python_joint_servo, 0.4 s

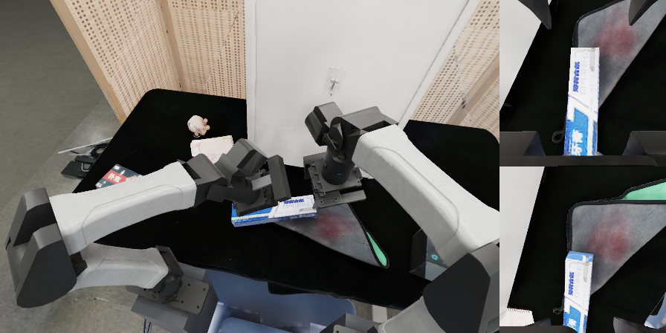R joints 38 93 89 -76 11 101, 263 -38 185, 26 -5 -97, -88 -43 -21, 73. L joints -36 65 47 -36 5 31, 225 93 126, 42 -42 -80, -88 -41 -25, 28. Camera -114 -3 725, 59 18 -78, 28 -96 -1
right.servo_j([0.655, 1.629, 1.556, -1.320, 0.200, 1.769])
right.gripper.move(0.073)
left.servo_j([-0.636, 1.128, 0.819, -0.623, 0.089, 0.547])
left.gripper.move(0.028)

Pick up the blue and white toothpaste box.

right.servo_j([0.688, 1.647, 1.568, -1.301, 0.225, 1.818])
left.servo_j([-0.634, 1.133, 0.827, -0.634, 0.087, 0.555])
left.gripper.move(0.030)
